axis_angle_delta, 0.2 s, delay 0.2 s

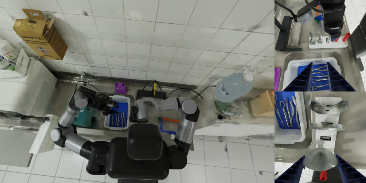R 219 5 256, -4 9 -99, -2 -100 -9, 67. L 285 148 370, -9 -73 -68, -99 11 1, 33. Camera 53 12 1326, 37 0 -93, 2 -100 1

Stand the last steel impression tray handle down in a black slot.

right position: 0.0 -0.9 0.0; rotation: -0.70 0.01 -0.71 5.6; gripper: 2.5
left position: 0.0 0.0 0.0; gripper: 3.4
